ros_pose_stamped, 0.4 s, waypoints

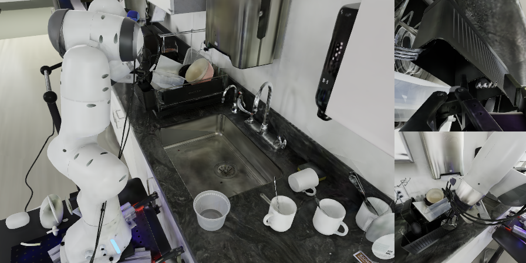R 295 626 185, 34 43 -83, -81 59 -3, 46. Camera 22 -614 780, 36 73 -59, 90 -44 0
pose: {position: {x: 0.2948, y: 0.6258, z: 0.1846}, orientation: {x: -0.438, y: 0.851, z: 0.119, w: 0.263}}
gripper: {position: 0.0456}

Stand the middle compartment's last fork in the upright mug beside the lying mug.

pose: {position: {x: 0.2936, y: 0.6240, z: 0.1865}, orientation: {x: -0.439, y: 0.851, z: 0.118, w: 0.264}}
gripper: {position: 0.0455}
